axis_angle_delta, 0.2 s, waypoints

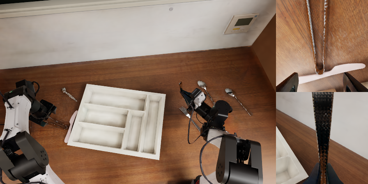R 406 -245 172, 82 57 -9, 57 -79 22, 8. L 380 387 94, 0 -2 -100, 86 -50 1, 54. Camera 59 -16 917, 45 -3 -89, -10 -99 -2

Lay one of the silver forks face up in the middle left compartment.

right position: -0.9 0.8 2.0; rotation: 0.16 -0.68 0.72 7.0; gripper: 0.0
left position: -0.1 0.4 -0.6; rotation: 0.13 0.25 0.96 4.1; gripper: 5.5
